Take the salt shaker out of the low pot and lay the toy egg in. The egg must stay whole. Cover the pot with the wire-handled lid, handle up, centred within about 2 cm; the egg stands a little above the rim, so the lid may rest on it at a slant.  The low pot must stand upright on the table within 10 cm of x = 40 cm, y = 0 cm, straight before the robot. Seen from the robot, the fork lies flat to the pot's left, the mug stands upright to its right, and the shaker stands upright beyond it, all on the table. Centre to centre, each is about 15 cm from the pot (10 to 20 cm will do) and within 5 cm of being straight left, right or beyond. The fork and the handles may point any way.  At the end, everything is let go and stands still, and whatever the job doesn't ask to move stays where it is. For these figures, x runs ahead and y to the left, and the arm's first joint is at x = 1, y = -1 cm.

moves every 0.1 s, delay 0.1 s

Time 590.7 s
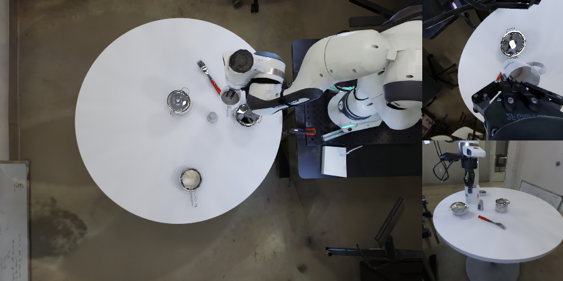C587 R518816317502600502453503412006e604674300

R532494537498499503495
R526495531
R524500530
R523505530
R522514529
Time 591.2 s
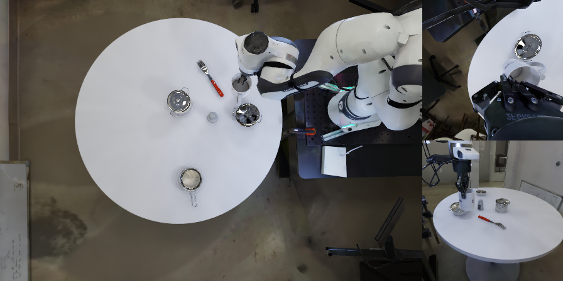C587 R528818329501600501453501412006e607673305

R521522529
R516530524
R511533521
R506529517
R502526513
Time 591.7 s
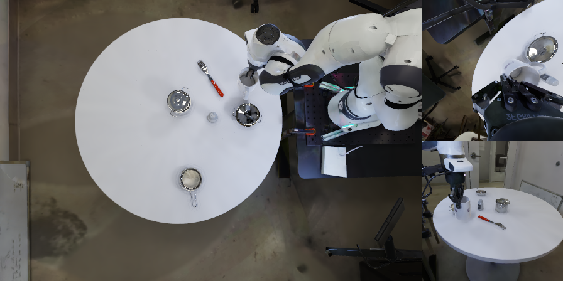C587 R535828336500600499453499411006e602675304

R499522510
R496518509
R494515509
R493511510
R492508509
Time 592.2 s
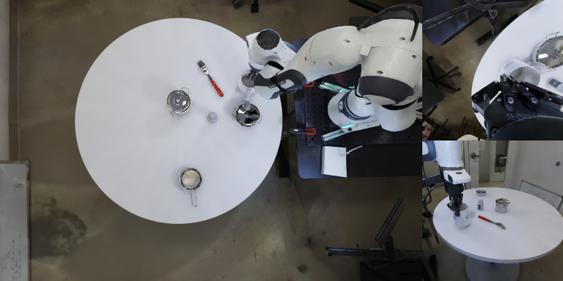C587 R537836336501600500454500411006e593679301

R492507509
R492507508
R492507508
R492505507
R492503507
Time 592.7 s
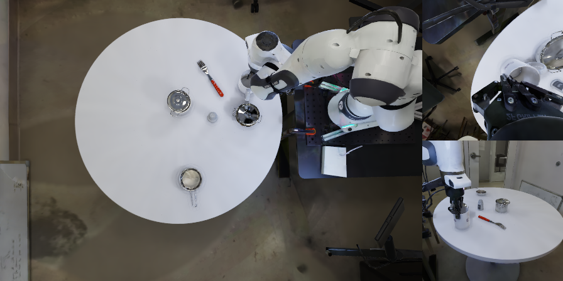C587 R536839337501600500454500411006e589681301

R492500507
R492498507
R493497507
R493497506
R494498506
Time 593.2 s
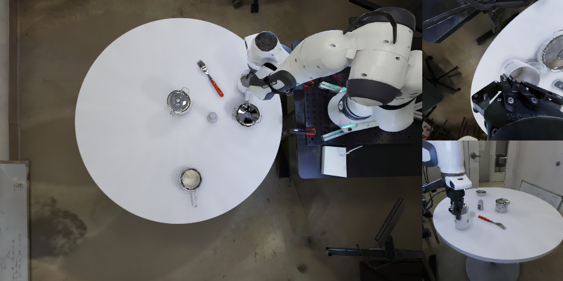C587 R536839338500600500454500411006e588682301

R496499504
R498500501
hold
hold
hold
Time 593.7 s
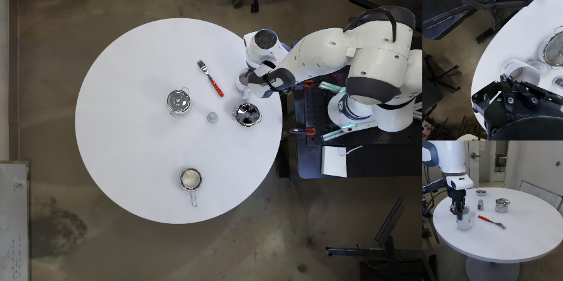C587 R534839339499600500454500411006e587682302

hold
R501499500500501500524
R501498500500501500524
R501498500500500500522
R502498500500500499512
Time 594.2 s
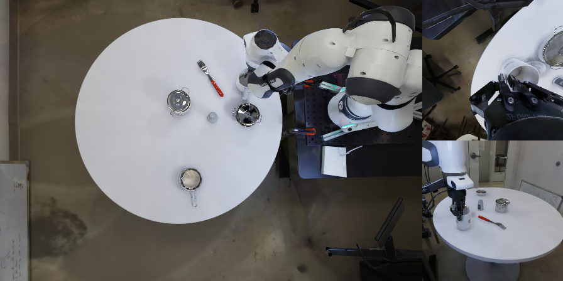C587 R534839339499600500454500411026e588682302

R502487499
R502476499500501499500
R496466495500504499500
R490460489498507499500
R481465483497510499514
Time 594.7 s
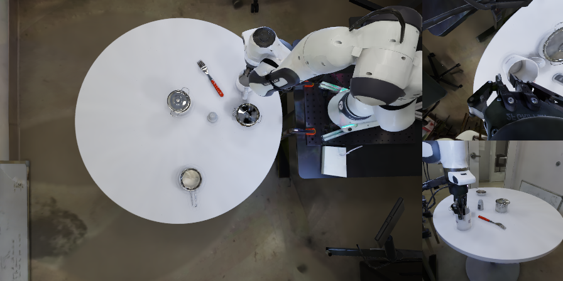C587 R531833341499600503453502412030e591680301

R474472482497513499514
R469484483498515498511
R467493486499516497500
R465502488500516496500
R463509489501516496500
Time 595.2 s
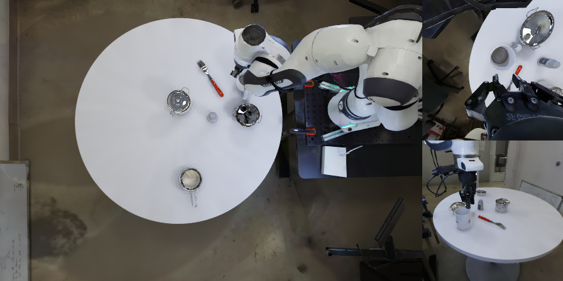C587 R518824335496600499439497420044e593679299

R462516489501517496500
R462521489501517495500
R463525490501516495500
R463528491501516495500
R475523495501512496500
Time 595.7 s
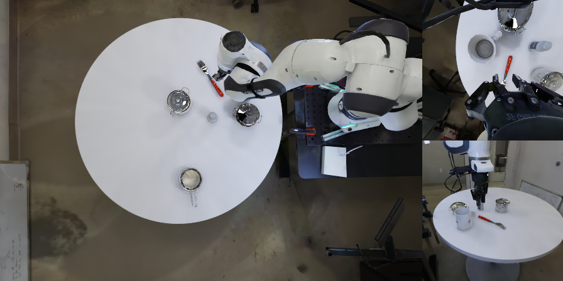C587 R503828331496600500426497433044e583685294

R480525496501510496500
R485526497500509496500
R487525497500508496500
R491521498499507496500
R495520499500505497500
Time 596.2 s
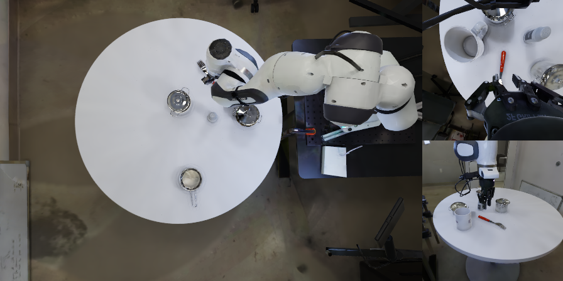C587 R496835329497600501421499439044e575692291

R499518499499504497500
R501517499499504497500
R501516499500503497500
R501516499500503498500
R501516499500503498500
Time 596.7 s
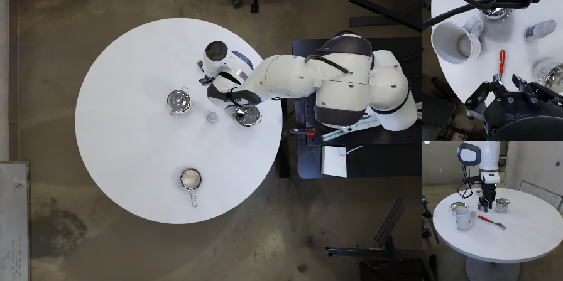C587 R495839329499600501419499441044e571695290

R500516499500503498500
R500513501
R500510501
R501508501
R502506500
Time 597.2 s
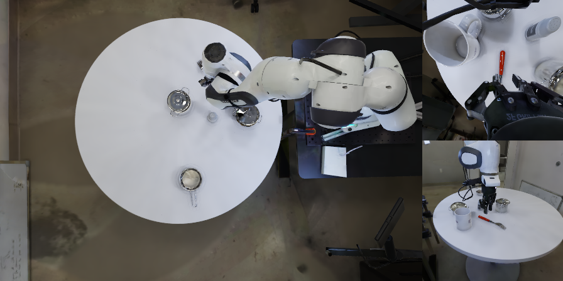C587 R494842329499600500419500442044e569697290

R502506500
R502505500
R501503501
hold
hold
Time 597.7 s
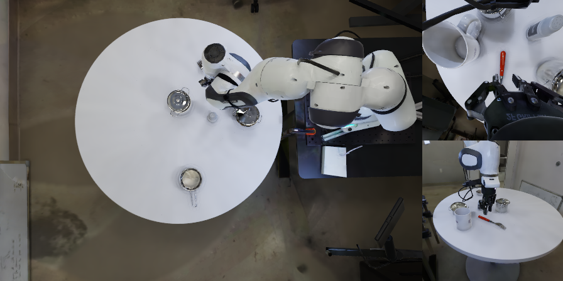C587 R495844329500600500418500443044e569698290

hold
hold
R501510500
R502521501500501500500
R502528501
